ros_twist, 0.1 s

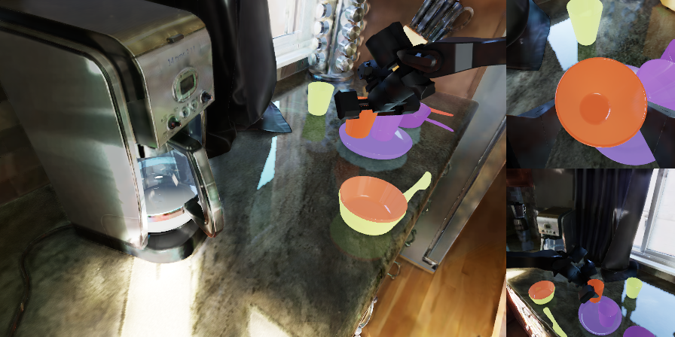R 428 -130 97, 54 -41 -73, -60 -80 1, 67. Camera 188 545 427, 52 -60 -60, -75 -66 2

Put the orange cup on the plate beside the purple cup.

twist: {linear: {x: -0.045, y: -0.004, z: -0.001}, angular: {x: 0.00, y: -0.02, z: -0.08}}
gripper: {position: 0.027}
